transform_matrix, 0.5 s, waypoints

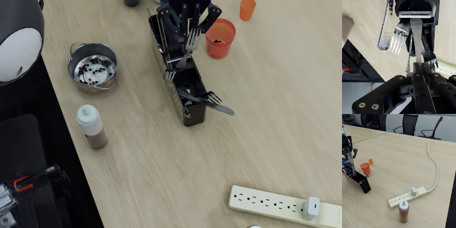R 542 241 205, -20 -56 -80, 98 -18 -12, 7. Camera 351 -242 998, 13 40 -91, 95 -31 0
matrix: 0.073 0.976 -0.204 0.542 0.806 -0.178 -0.564 0.241 -0.587 -0.123 -0.800 0.205; gripper: 0.007

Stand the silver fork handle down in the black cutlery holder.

matrix: 0.073 0.977 -0.201 0.554 0.799 -0.178 -0.574 0.253 -0.597 -0.119 -0.794 0.152; gripper: 0.000
